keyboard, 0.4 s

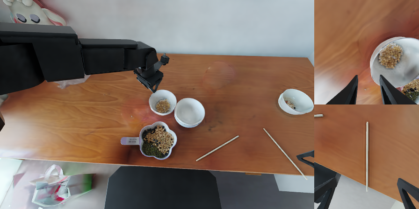R 495 463 88, -11 96 25, 92 0 40, 99. L -26 479 349, 10 99 -8, 70 -13 -70, 35. Base. Camera 567, 0 87 49, 100 0 0

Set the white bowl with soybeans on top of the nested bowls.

L> d1 f12 w2
